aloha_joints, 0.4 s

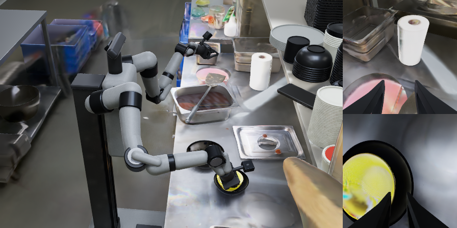R joints -24 51 -17 -102 64 66 -8, 554 -243 91, 36 38 -85, 34 -91 -26, 19. L joints -4 15 64 -119 -9 59 -44, 448 635 259, 82 46 -34, 48 -88 0, 37. Torso joints 649. Base. Camera 431 -1487 1276, -9 82 -56, 99 11 0
[-0.075, 0.258, 1.112, -2.082, -0.162, 1.026, -0.765, 0.41, -0.423, 0.888, -0.289, -1.774, 1.114, 1.151, -0.131, 0.21, 0.649, 0.000, 0.000, 0.000]

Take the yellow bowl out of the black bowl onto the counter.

[-0.075, 0.258, 1.112, -2.082, -0.162, 1.026, -0.765, 0.42, -0.421, 0.821, -0.330, -1.707, 1.032, 1.108, -0.153, 0.19, 0.649, 0.000, 0.000, 0.000]
